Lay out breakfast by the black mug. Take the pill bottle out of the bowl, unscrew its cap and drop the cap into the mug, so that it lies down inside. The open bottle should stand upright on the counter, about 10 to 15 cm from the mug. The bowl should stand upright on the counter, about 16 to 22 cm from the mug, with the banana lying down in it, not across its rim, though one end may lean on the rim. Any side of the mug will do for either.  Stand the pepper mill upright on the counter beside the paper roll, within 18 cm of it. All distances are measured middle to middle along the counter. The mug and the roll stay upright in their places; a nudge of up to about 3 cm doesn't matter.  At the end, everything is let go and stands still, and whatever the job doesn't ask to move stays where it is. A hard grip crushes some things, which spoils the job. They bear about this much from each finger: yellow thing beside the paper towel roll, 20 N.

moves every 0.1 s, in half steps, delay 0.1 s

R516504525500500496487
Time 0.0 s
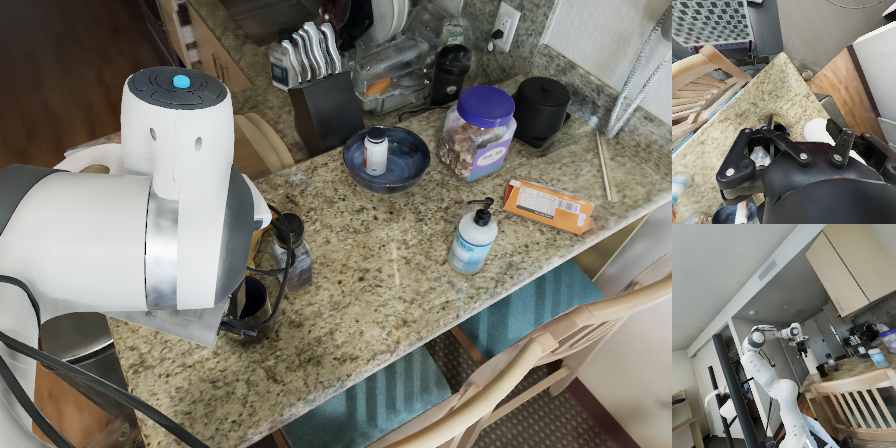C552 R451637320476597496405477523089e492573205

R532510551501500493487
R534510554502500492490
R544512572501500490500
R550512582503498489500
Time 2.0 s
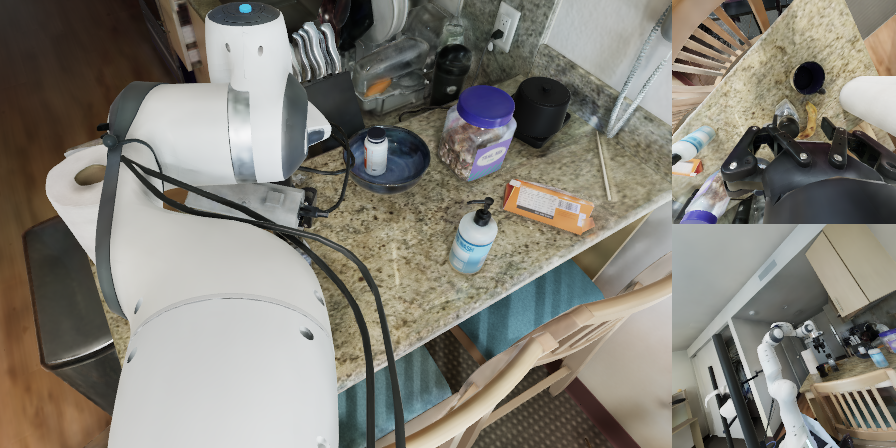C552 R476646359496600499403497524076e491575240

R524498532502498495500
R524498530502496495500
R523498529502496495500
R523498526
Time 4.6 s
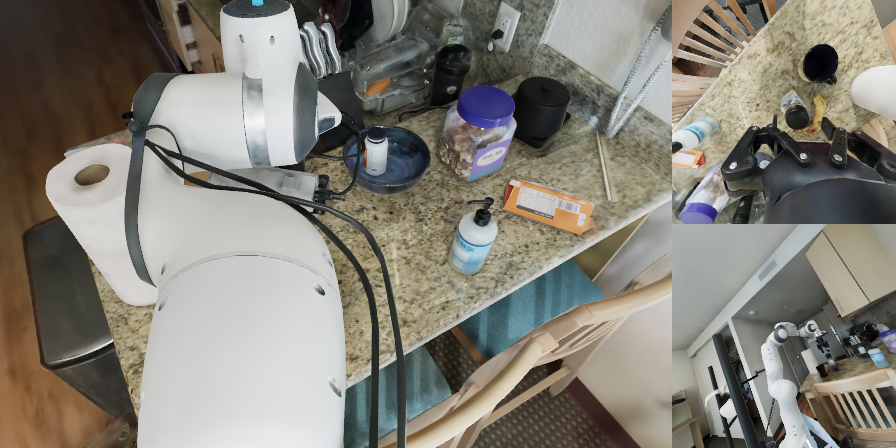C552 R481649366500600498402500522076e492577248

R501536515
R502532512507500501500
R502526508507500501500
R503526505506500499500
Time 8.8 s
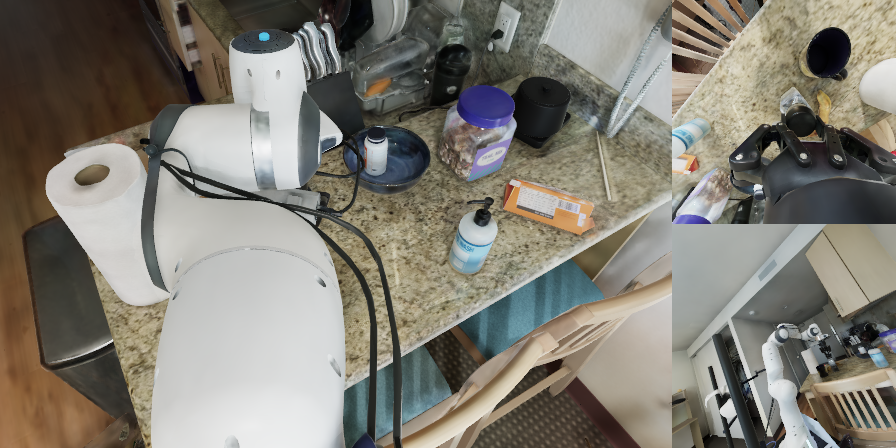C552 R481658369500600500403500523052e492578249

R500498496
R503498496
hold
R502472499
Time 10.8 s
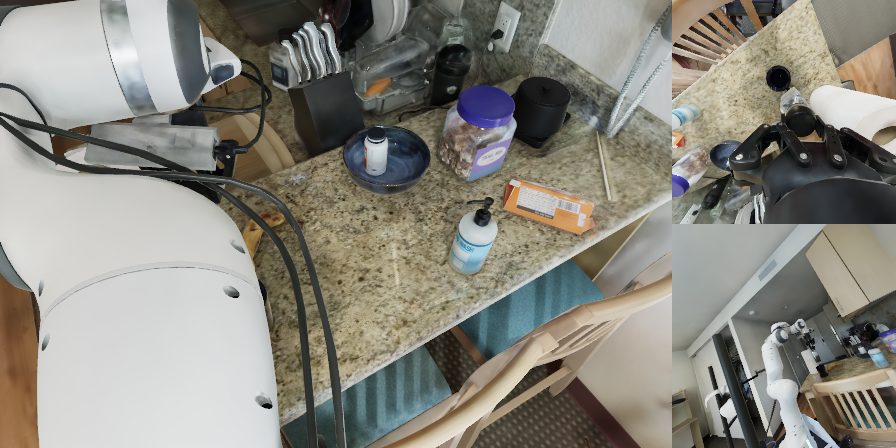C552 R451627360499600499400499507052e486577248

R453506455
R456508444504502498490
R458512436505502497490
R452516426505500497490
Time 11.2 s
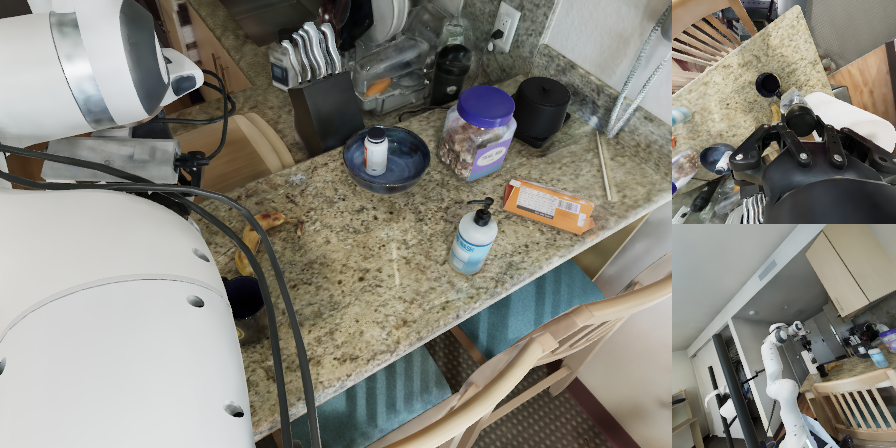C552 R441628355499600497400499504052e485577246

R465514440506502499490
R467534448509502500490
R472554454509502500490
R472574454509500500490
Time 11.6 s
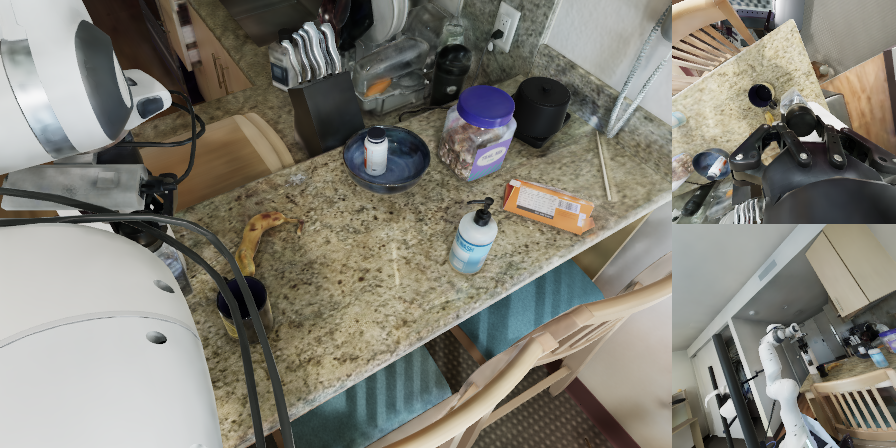C552 R434630346500600496400500501052e484575240

R480562463509502500490
R488570470509502500490
R495572478510502501490
R498578483510502501490
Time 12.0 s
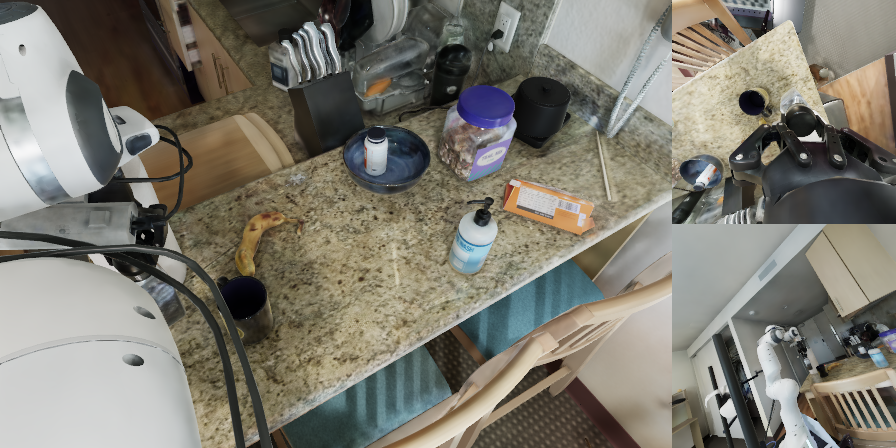C552 R430639341501600496400501498052e484574237

R500572484508502502490
R502562487508500502490
R503550489510500501490
R505538493510500501490
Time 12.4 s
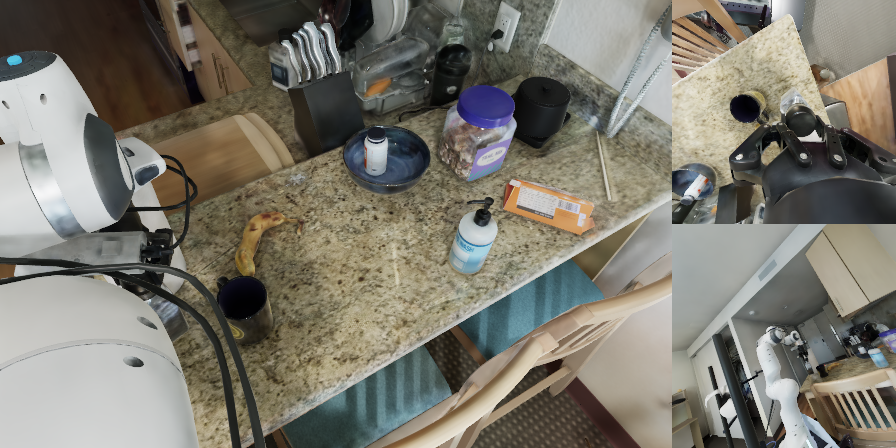C552 R429650340500600496400500498052e484574236

R505530493510500501490
R506524494510500501490
R504520495510500501490
R504518495510500501490
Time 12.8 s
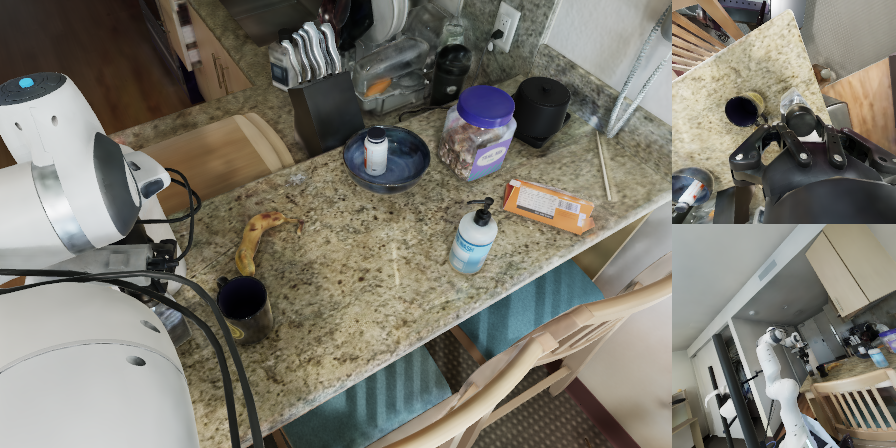C552 R429655339500600496400500498052e484574236

R504518495509500500490
R504518495509500500490
R504516495509500500490
R505512497510500501520
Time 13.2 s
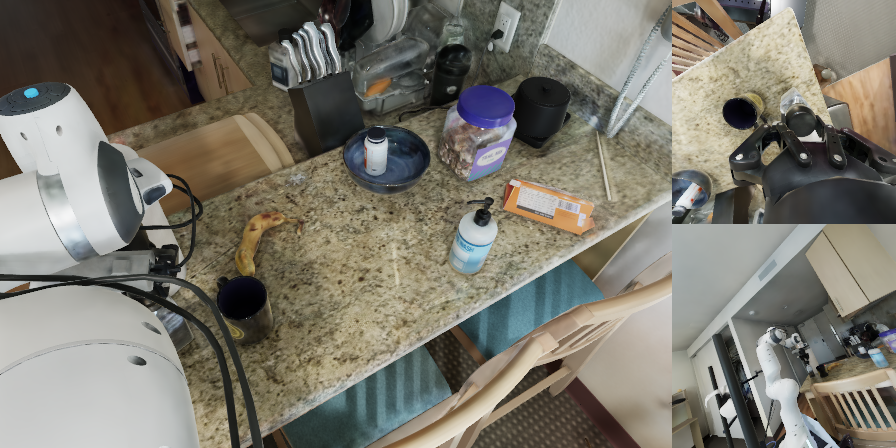C552 R429657339500600496400500497052e484574236

R504506500510500501520
R506506499509500500520
R505508497507500501513
R507508496507500501500
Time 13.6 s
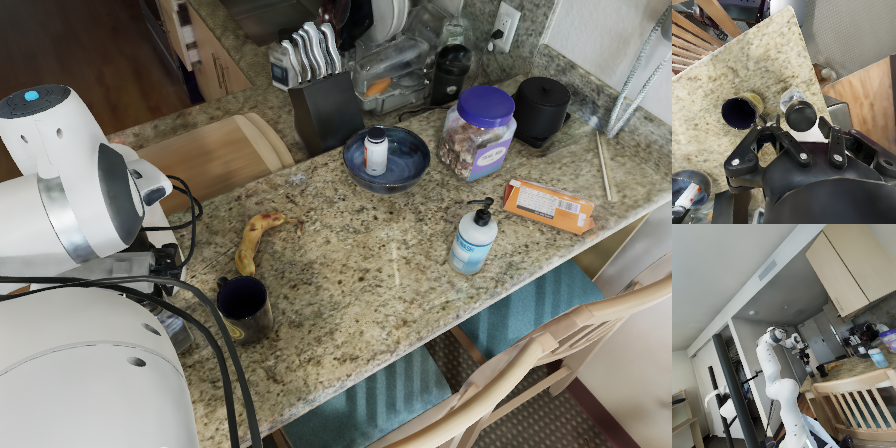C552 R429658339500600497400500497070e484574235

R507508496507500501500
R506506494
R507504496
R504502498
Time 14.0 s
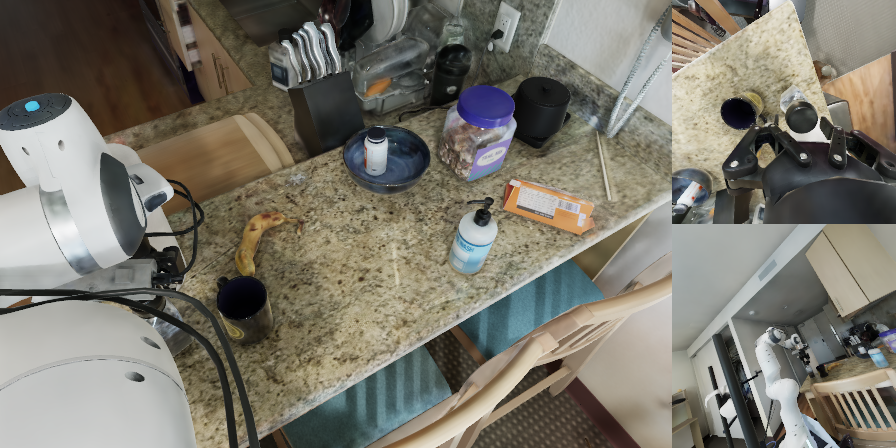C552 R429658339499600500400499498072e485574233

hold
R500500504
R500500504
R500500504
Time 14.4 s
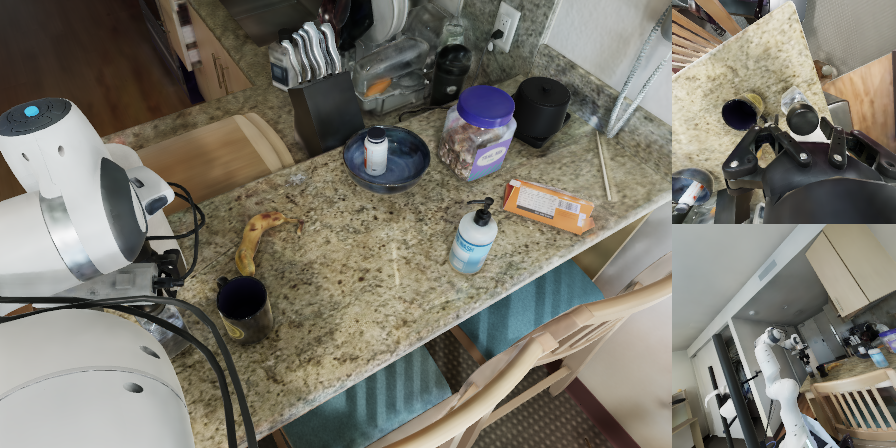C552 R430659338500600500400500497072e485573232

R500500504
R500500504
R500500504
R500500504
R500500504
R500500504
R500500504
R500500504
R500500504
R500498504
R499498503
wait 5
R504468503
R507434505502502499500
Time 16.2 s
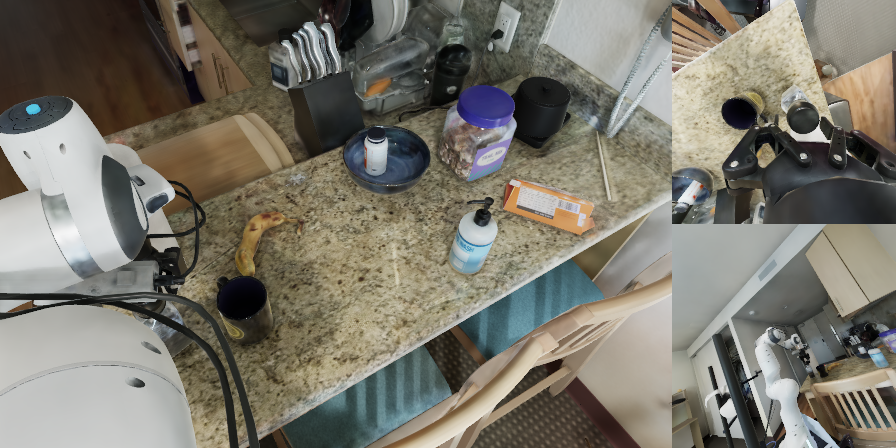C552 R430658339499600501400499497072e485573233

R531428519504502498500
R556434531508504498500
R574450539508504498500
R562470525505504497500
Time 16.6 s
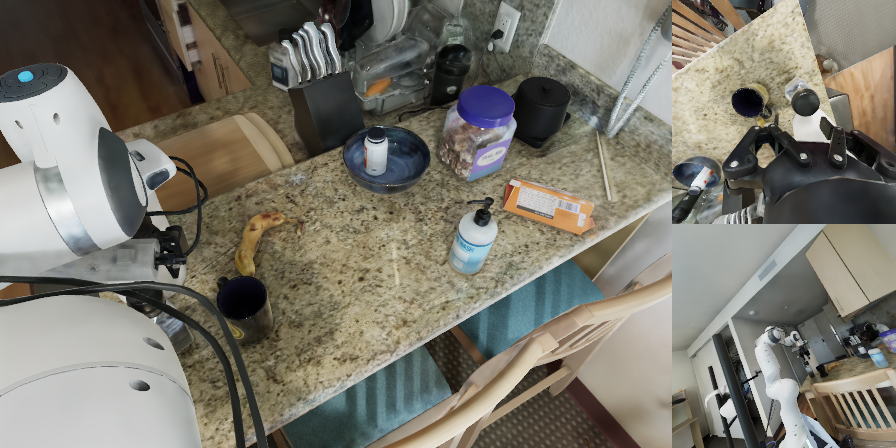C552 R433650344500600504400500498072e486573233

R563484527506504499500
R564492529506502499500
R573496538511502499500
R559498534509502500500
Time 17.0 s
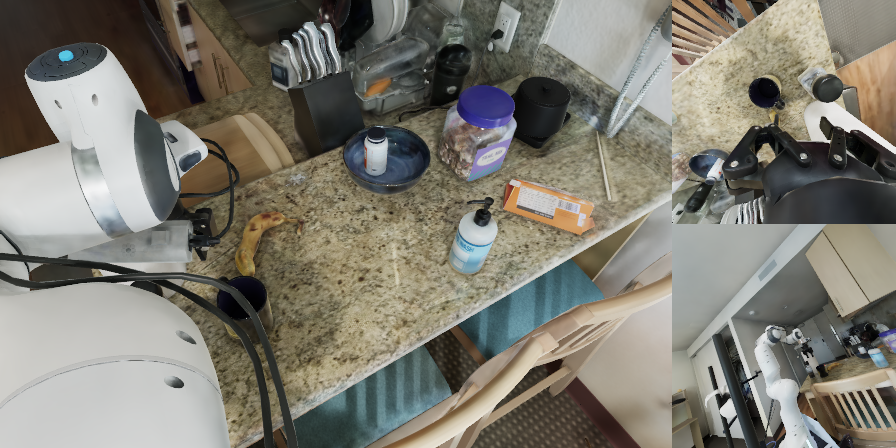C552 R444647350501600507400501500072e487573233

R560502538512502500500
R562510542512502500500
R570514548513504499500
R557518537511502499500
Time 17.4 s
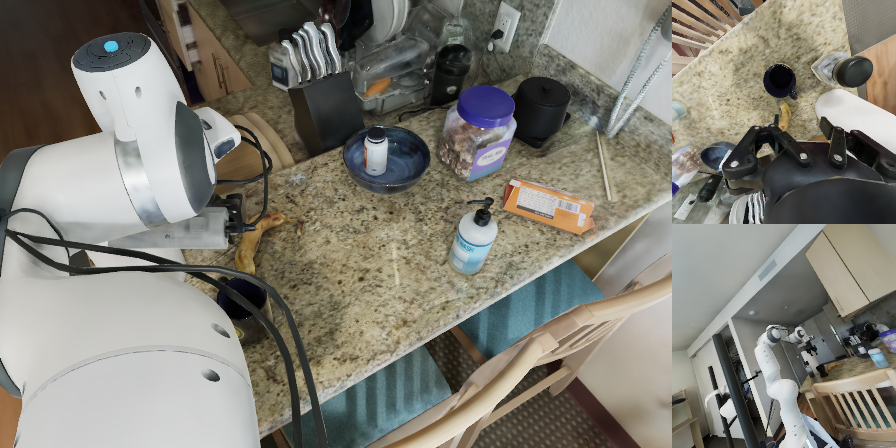C552 R453646357501599512400501502072e488573234

R558520539511502499500
R560520542512502500500
R568520549513502499500
R555518538512502500500
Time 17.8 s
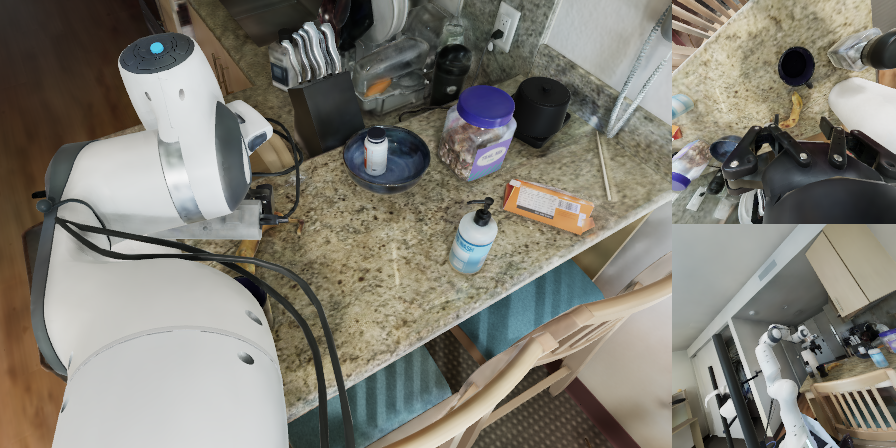C552 R463648364502599517400502504072e489574236

R557518542512502500500
R556518544512502500500
R563520552513504499500
R551518543509502500500
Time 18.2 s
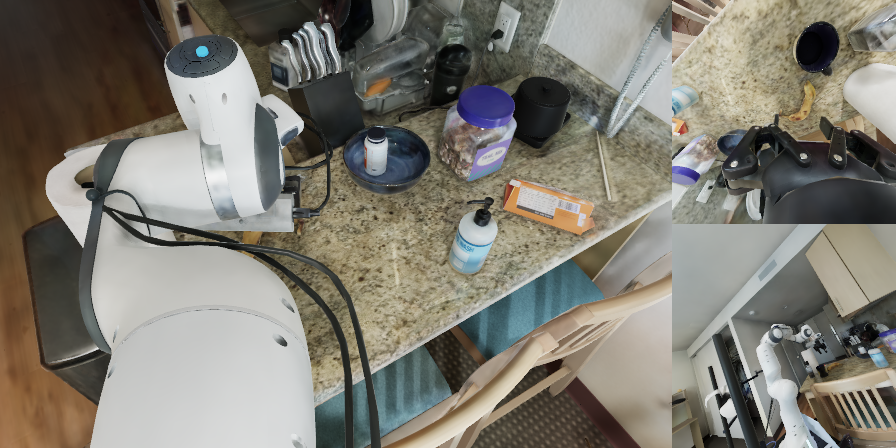C552 R472650371503598522400501505072e490574238

R552516549509502500500
R551514556512502500500
R558512569513504499500
R547510556512502500500
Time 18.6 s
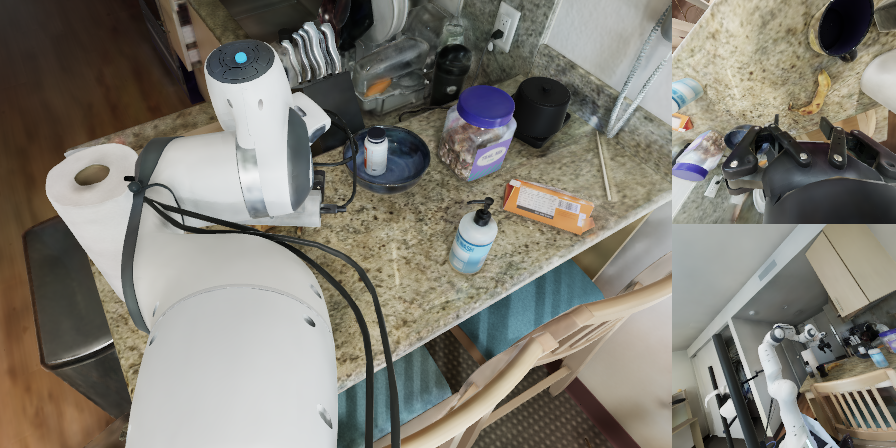C552 R481652378503596526400502507072e491575242

R548510563511502499500
R548510567512502500500
R555510575513502499500
R545508565512502500500
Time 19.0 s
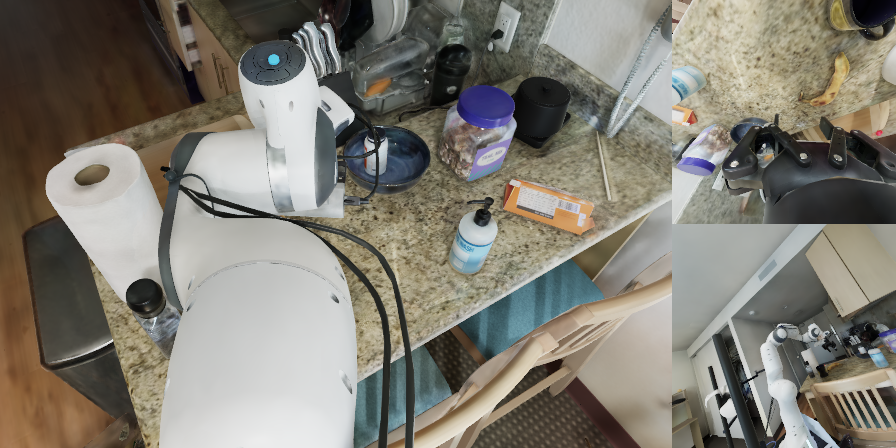C552 R489654387504595531400502509072e493577247

R544510567512502500500
R542510573512504500500
R549510581512504500500
R539508567510502501500
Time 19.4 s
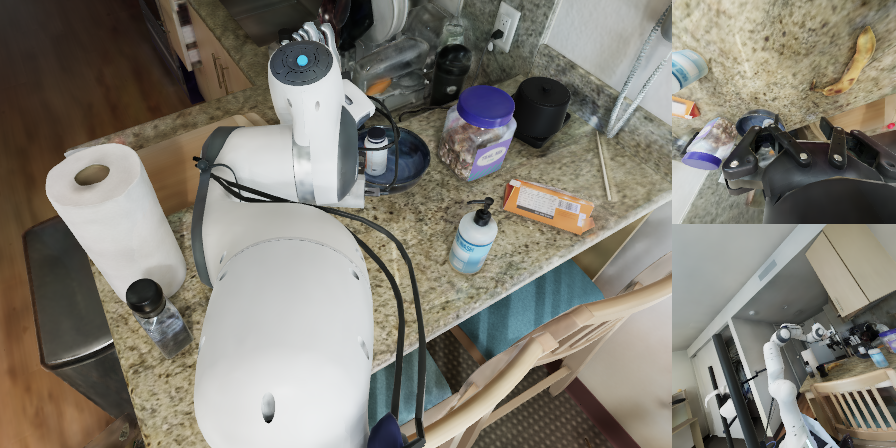C552 R497655395506593536401502511072e494579253

R540510574512502500500
R541510578513502502500
R545510587514502501500
R537508571511502503500
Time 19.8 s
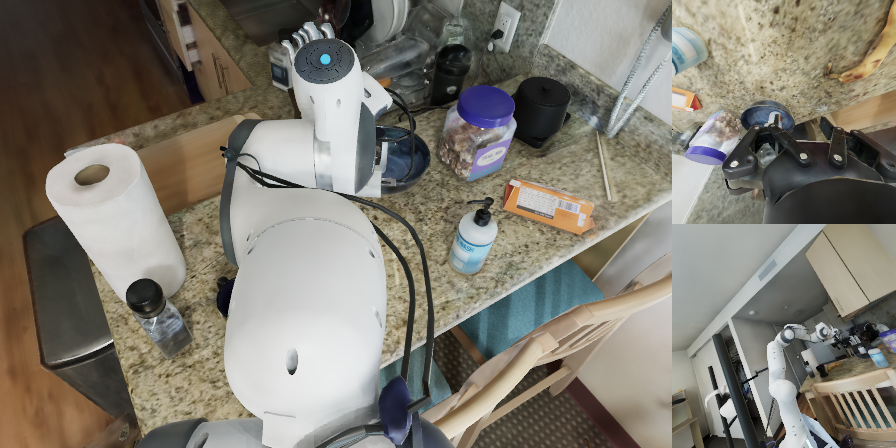C552 R505657405507591540401502512072e496583260

R537510576511502503500
R539510579513502502500
R540510585514502504500
R533510573512502505500
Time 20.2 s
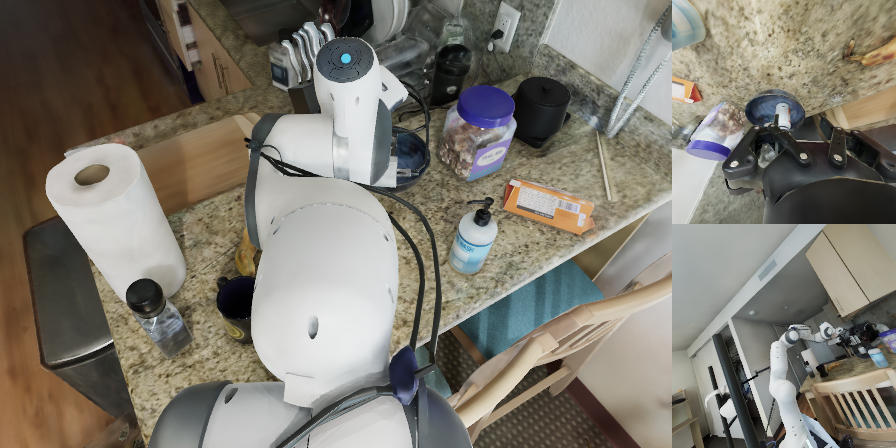C552 R512659414509589544401503514072e497588267

R526514568512502505500
R520514562512502505500
R515512556509502504500
R511510549509502504500
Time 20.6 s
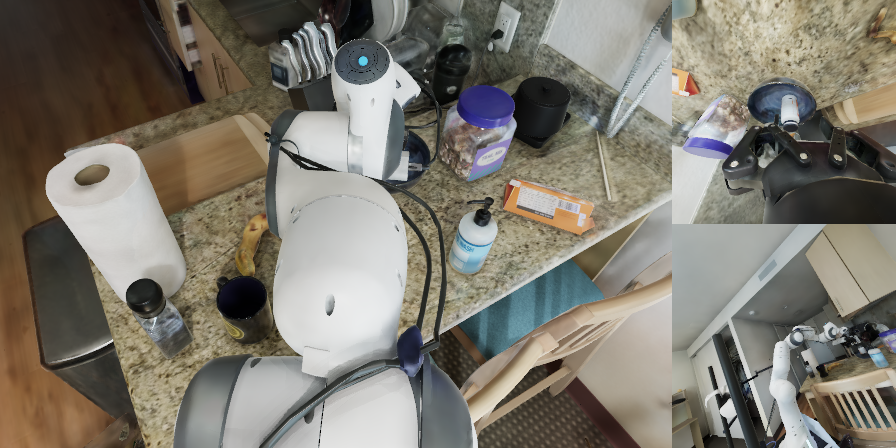C552 R518661422510588547401503516072e499593274

R510506543509500504500
R506504536507500505500
R504504532507500505500
R502502529507500505500
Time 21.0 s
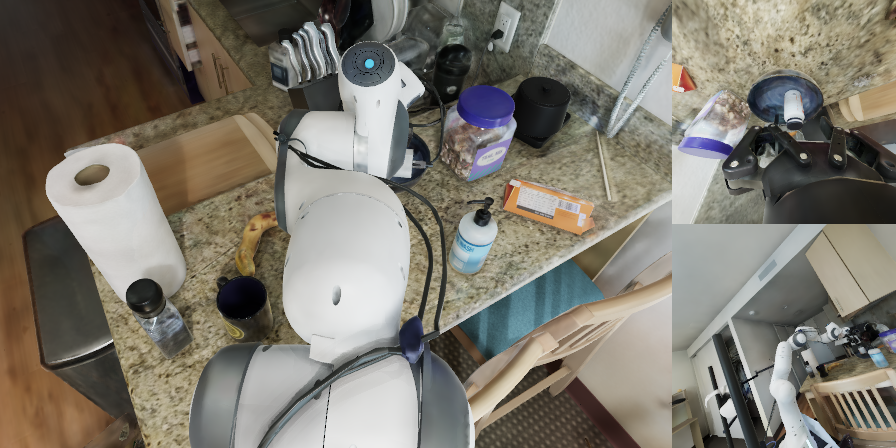C552 R520663427510586549401502516072e500596277

R502502529506500503500
R501504527506500503500
R499502523505500504500
R498500517505500504500
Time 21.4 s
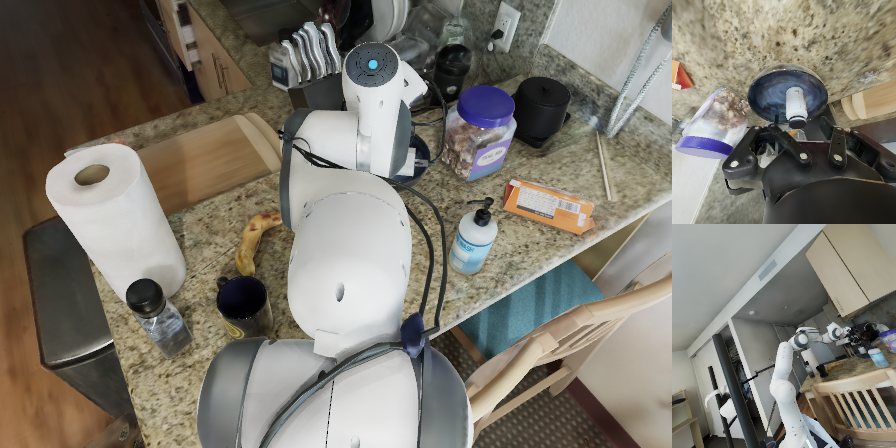C552 R522664430510586550401502517072e501598279

R496498514505500504500
R494496510505500504500
R493496508505500504500
R492496507
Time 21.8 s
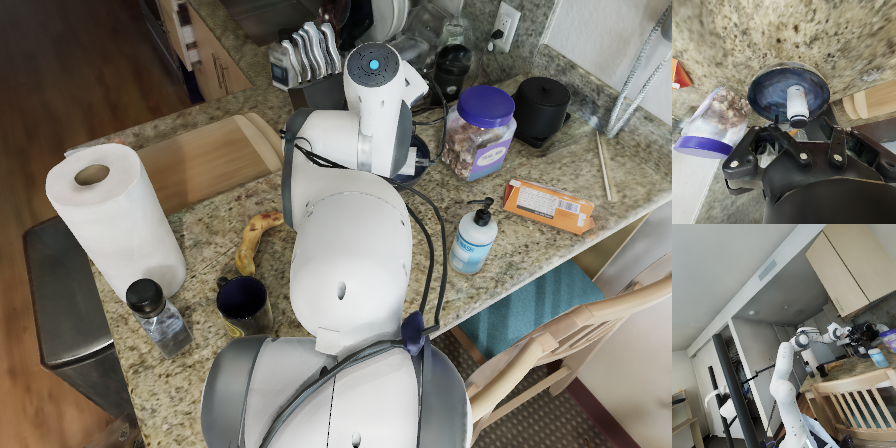C552 R522664431511585551401502517072e501599280

R494498506
R495500503
R496502502
hold
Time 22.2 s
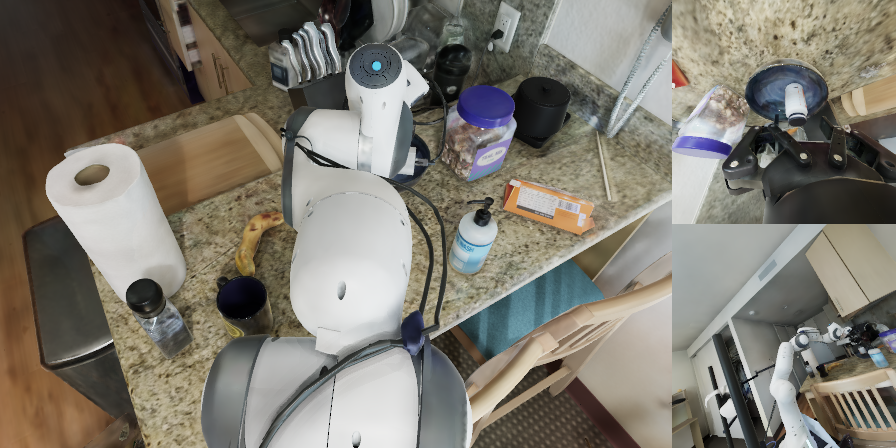C552 R522664432509585552401500517072e501600280

hold
hold
hold
hold
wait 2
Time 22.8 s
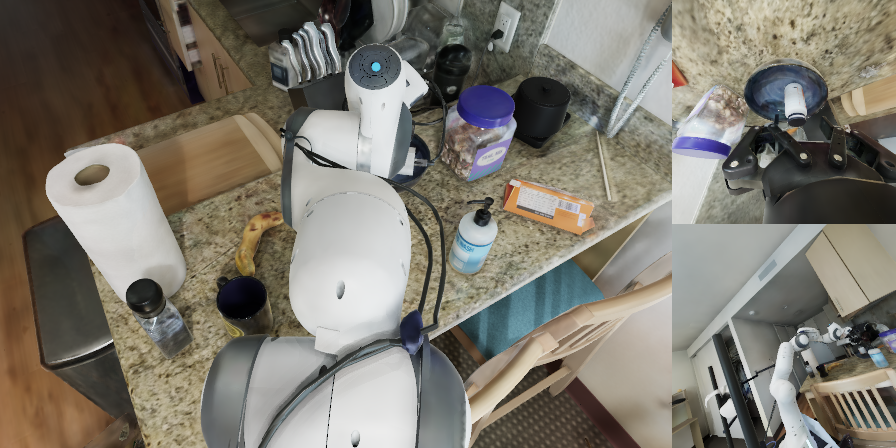C552 R521664432509585552401500517072e501600280

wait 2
R502516508498500501507
R502530517498500501507
R504546528500500500505
R505550534
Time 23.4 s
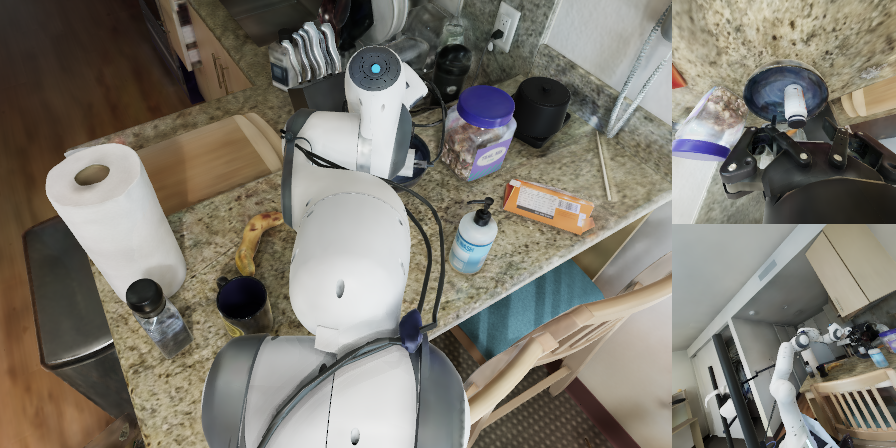C552 R521666432509585552401500517079e501601281

R506540531
R506532531
R505524529
R505520527
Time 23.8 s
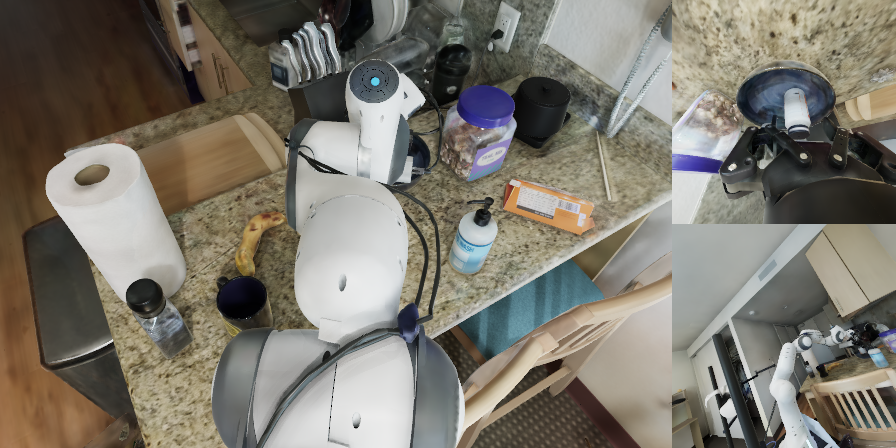C552 R522673435509585552401500517079e501605285

R505518525
R504512520
R503510519
R503510519
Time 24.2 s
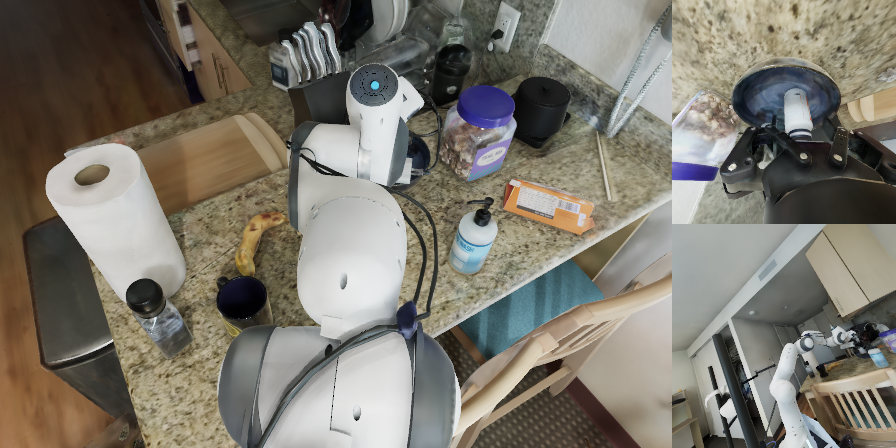C552 R522676438509585552401500517079e502608287

R505512518
R505514518
R504512516
R504506511
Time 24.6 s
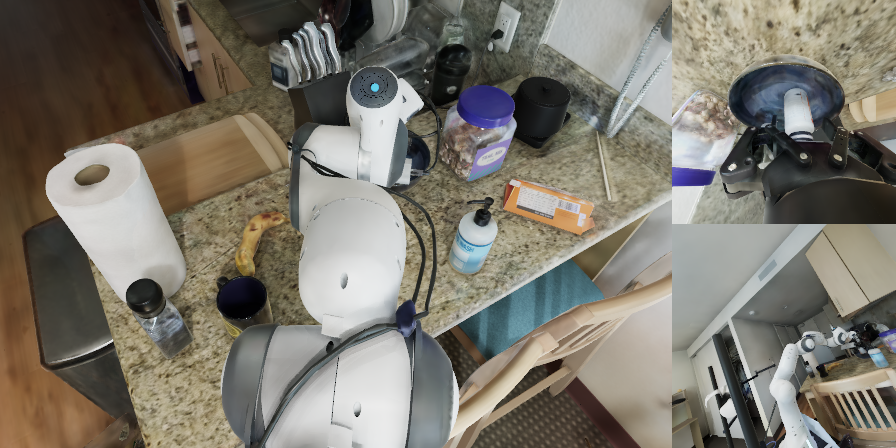C552 R522678439509585552401500517079e502610288

R503502510
R502498508
R504498507
R503498505
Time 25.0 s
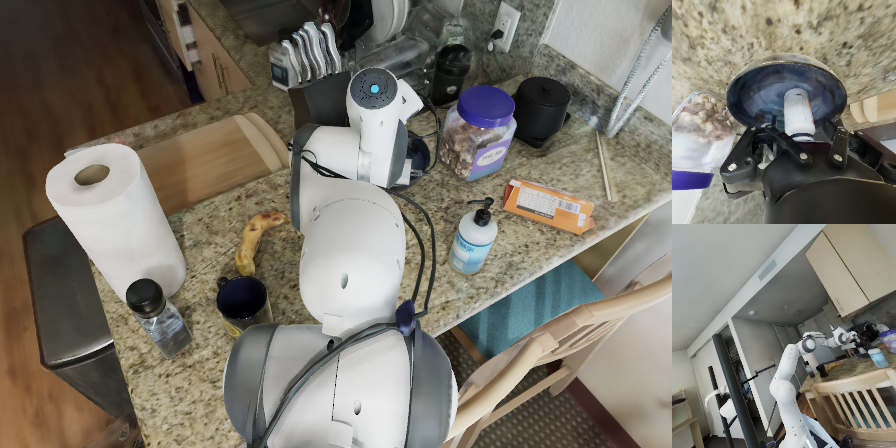C552 R522678440509585552401500517079e502612289

R503500505
hold
hold
hold
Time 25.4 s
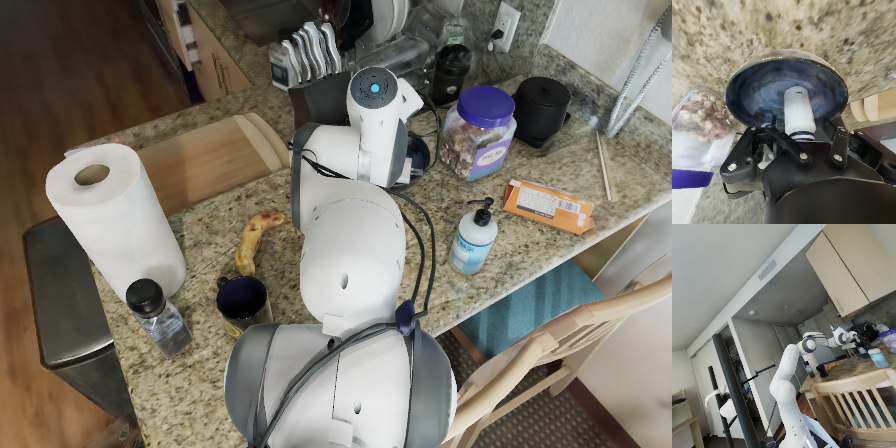C552 R523678441509585553401500517079e502612289

hold
hold
R501500497
R500500496
R500500496
R500500496
R500500496
R500500496
R498500496
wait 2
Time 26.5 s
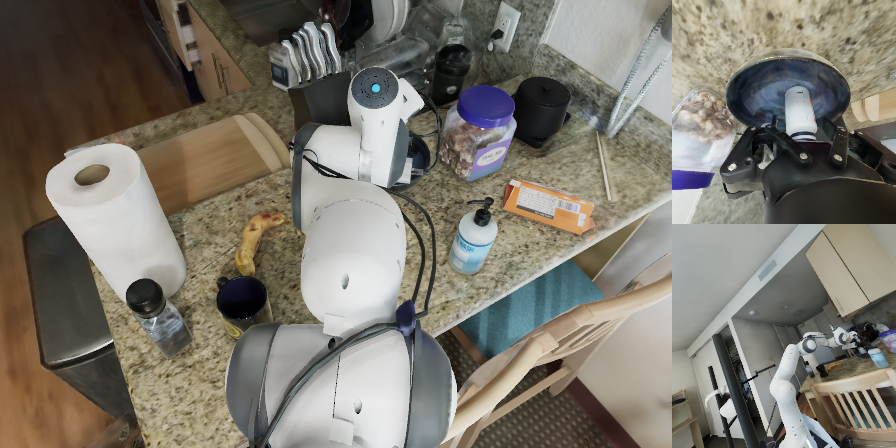C552 R523678441509585552401500517079e502613290

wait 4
R499498498498500501460
R499498498498500501460
R499498498500500500460
R500498500500500500460
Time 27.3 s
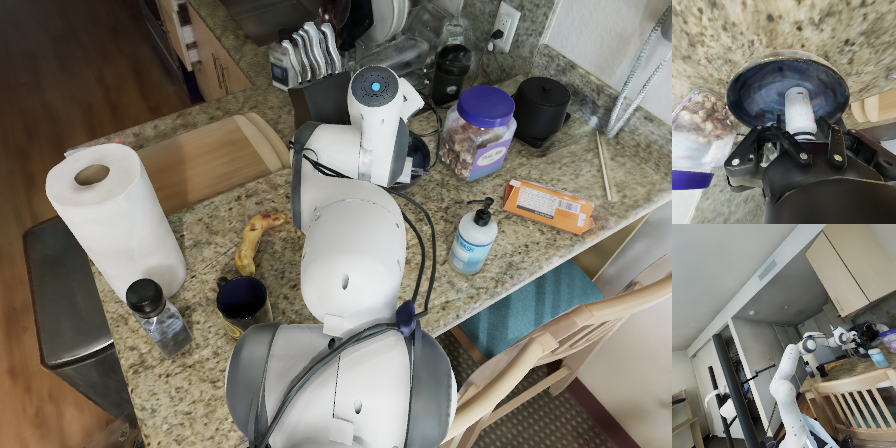C552 R523678440509585552401500517062e502613290

R500500500500500500460
R500500500500500500460
R500500500500500500460
R500500500500500500460
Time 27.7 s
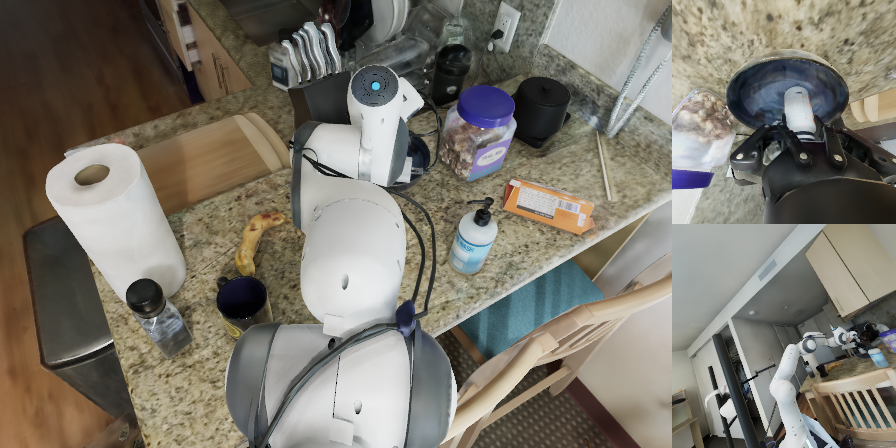C552 R523678440509585552401500517050e502612289

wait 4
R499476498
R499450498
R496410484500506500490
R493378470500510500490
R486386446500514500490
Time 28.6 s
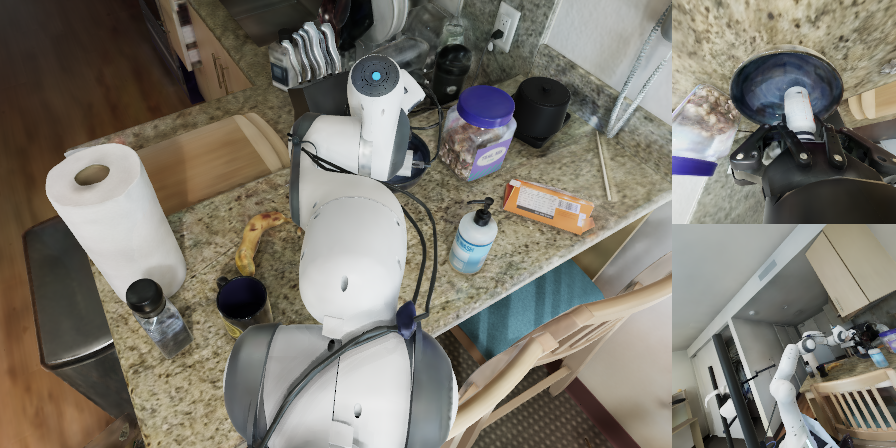C552 R522672440509585552401500517050e502610288

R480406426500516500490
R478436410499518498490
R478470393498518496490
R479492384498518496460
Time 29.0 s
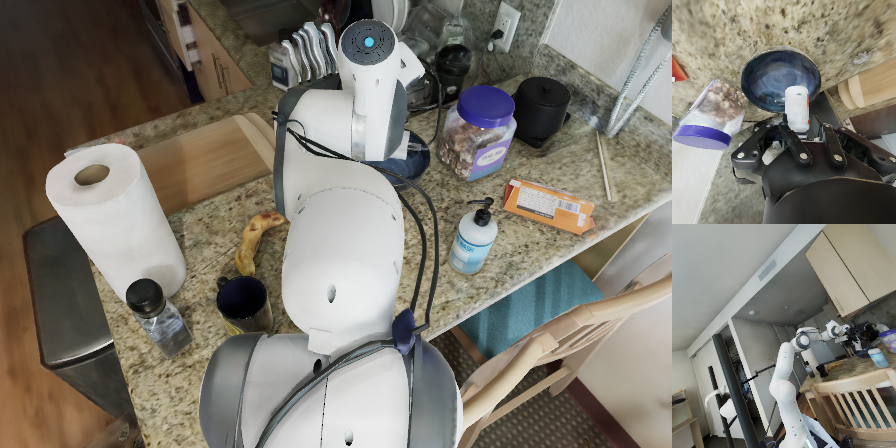C552 R519656433510585552402498521042e499600281

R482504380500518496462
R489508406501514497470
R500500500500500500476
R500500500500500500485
